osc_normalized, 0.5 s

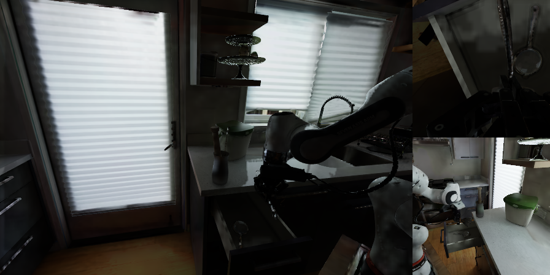R 356 67 53, 1 -1 -100, 72 69 0, 6. Camera 57 620 475, 76 -58 -29, -60 -80 3

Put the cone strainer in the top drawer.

[0.032, 0.024, -0.533, 0.001, -0.001, -0.008, 1.00]
